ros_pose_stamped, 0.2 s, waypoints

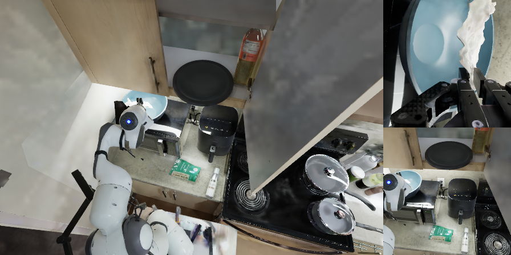R 569 294 489, 69 24 -68, 67 11 73, 14. Camera -28 -106 1320, 53 10 -84, 19 -98 0
pose: {position: {x: 0.5688, y: 0.2938, z: 0.4892}, orientation: {x: 0.573, y: 0.715, z: 0.340, w: 0.212}}
gripper: {position: 0.0142}

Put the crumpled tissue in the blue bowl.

pose: {position: {x: 0.5980, y: 0.3013, z: 0.4678}, orientation: {x: 0.589, y: 0.711, z: 0.323, w: 0.210}}
gripper: {position: 0.0000}
